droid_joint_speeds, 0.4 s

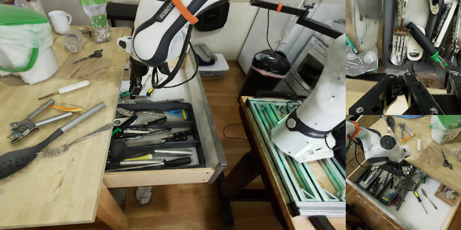R joints -10 27 -4 -119 25 159 -51, 629 -152 -7, 29 7 -96, -24 97 0, 34. Camera 499 358 457, -6 -66 -75, -100 0 7

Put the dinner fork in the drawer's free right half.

[0.22, -0.09, -0.02, 0.24, -0.31, -0.41, 0.22, 0.50]
